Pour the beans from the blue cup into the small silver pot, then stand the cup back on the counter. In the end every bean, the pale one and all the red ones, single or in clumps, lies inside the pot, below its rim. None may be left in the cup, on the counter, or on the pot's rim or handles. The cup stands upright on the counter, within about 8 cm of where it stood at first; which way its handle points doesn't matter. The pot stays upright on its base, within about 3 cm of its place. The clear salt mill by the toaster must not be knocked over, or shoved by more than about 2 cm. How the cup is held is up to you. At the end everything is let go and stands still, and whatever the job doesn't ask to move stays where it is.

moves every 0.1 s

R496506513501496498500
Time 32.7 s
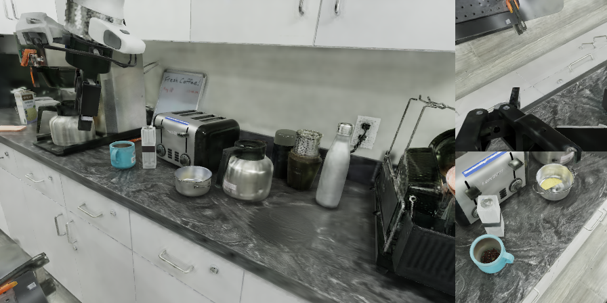C520 R423536372470595509447476581089e368453275

R493512527503493496500
R490517538504490494500
R487521544505488494500
R487523546505487493500
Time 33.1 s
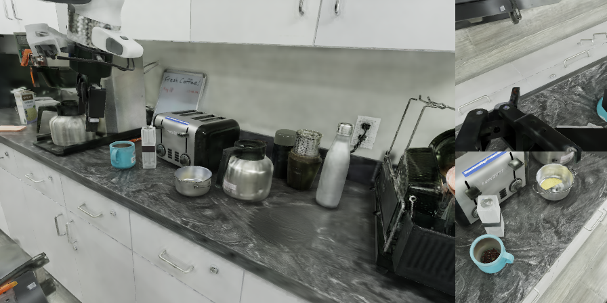C520 R421540382475596510439477576089e371451278

R488522545505486494500
R488522545505486493500
R488522546506485493500
R489520546506485493500
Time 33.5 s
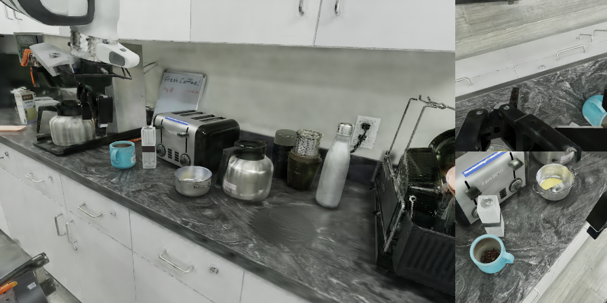C520 R417547394482598511428479566089e375449284

R489520547506485493500
R489520548506484493500
R489519547506485493500
R489520547506484493500
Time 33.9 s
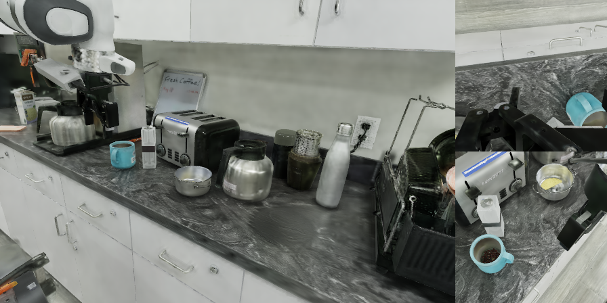C520 R414553406487598515418481554089e379447292

R490521548506483492500
R492520543506484492500
R492521543506483491500
R492523544506482490500
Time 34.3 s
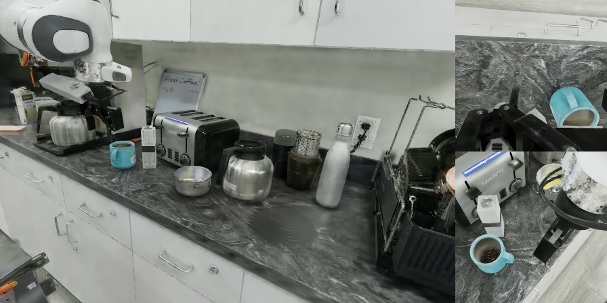C520 R411560417492598520410485541089e383446301

R494519538505484491500
R493519537505484492500
R494517535505485492500
R495516533505486492500
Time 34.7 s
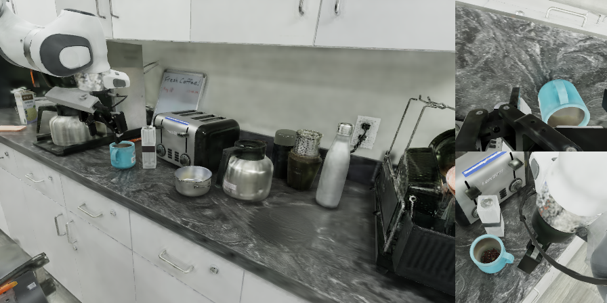C520 R409565426497597524404491527089e386447310

R496512526504489494500
R496511523503489495500
R497508520503490495500
R498507519503491495500
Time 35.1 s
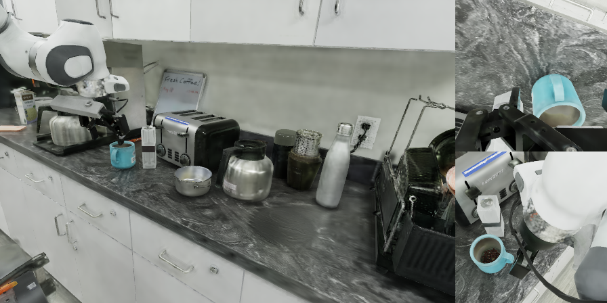C520 R407569431500596526402494519089e388448316

R498506517503492495500
R497506515503492496500
R497505515503493496500
R497505514503493496500
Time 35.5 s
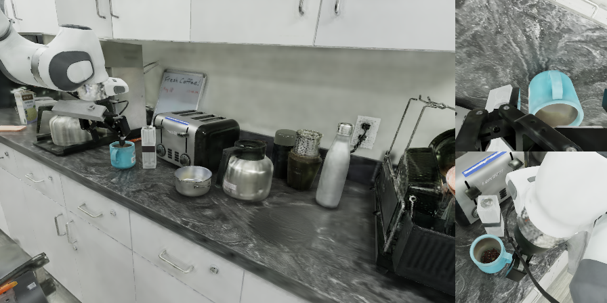C520 R407571434501596529401497514089e389448319

R498504514503493496500
R498503511502495498500
R499501509501496498500
R499499508501497499500
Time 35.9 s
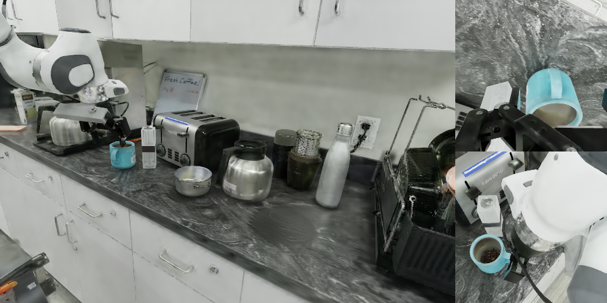C520 R407573436502595530401499511089e390449320

R499498507501497499500
R499498506501497499500
R499498505501497499500
R499499505
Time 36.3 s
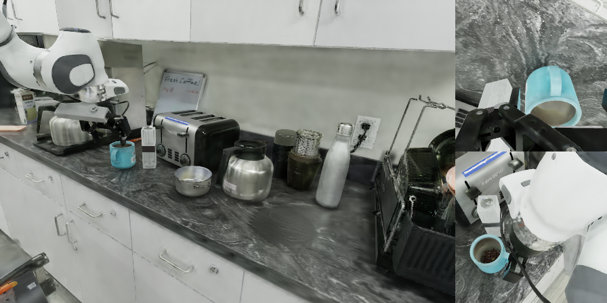C520 R406572437502595530400499509089e390449321

R500499503
R500500502
hold
hold
